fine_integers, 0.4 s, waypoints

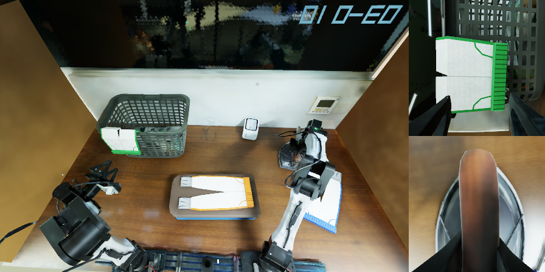R 503 -500 69, 35 -6 -93, -21 -98 -2, 29. L 323 401 200, 92 -40 -3, -4 -1 -100, 58. Camera -63 -19 862, 65 2 -76, 1 -100 -2
50296,-49969,6875,30527,-3254,5695,2890,32267,40116,20008,-10245,15229,-14998,5813

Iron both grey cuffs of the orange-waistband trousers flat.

48835,-48574,10111,30674,-2463,5833,0,32251,40087,19988,-10242,15234,-15006,5800
